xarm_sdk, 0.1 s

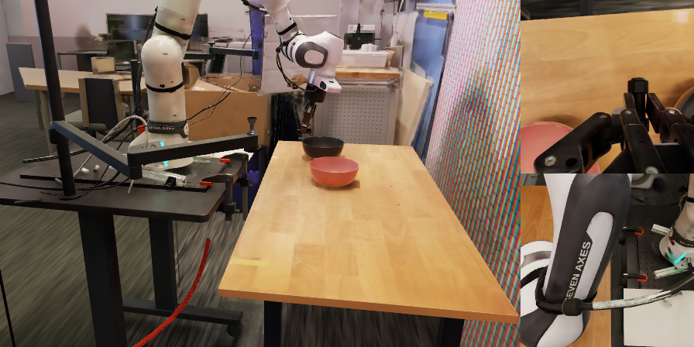R 387 328 155, -27 5 -96, 2 100 5, 14. Camera 569 -1275 553, -20 92 -34, 98 21 0
arm.set_servo_cartesian([387.1, 328.3, 155.2, 177.3, -15.9, 179.7])
arm.set_gripper_position(142)

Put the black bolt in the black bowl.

arm.set_servo_cartesian([425.9, 406.7, 146.1, 179.8, -18.4, 190.0])
arm.set_gripper_position(0)
